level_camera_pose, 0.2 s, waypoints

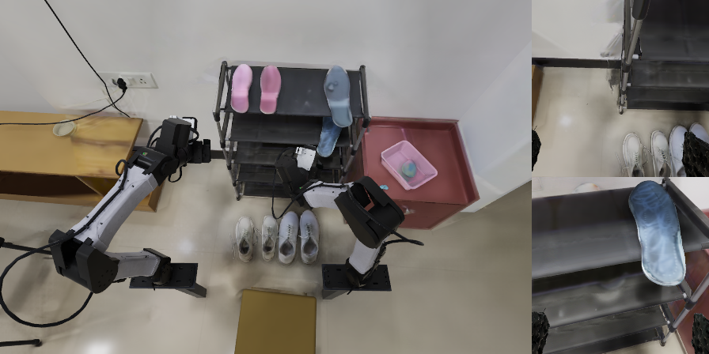R 120 869 531, 28 43 86, 95 2 -31, 89. L -241 730 498, 6 71 70, 100 -1 -8, 90. Camera 1118, -2 88 47, 100 2 0
R530717383528543586595502469089 L440683375506571570600499492090

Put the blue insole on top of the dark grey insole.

R542724383536538586592503461090 L440683375506571570600498493090
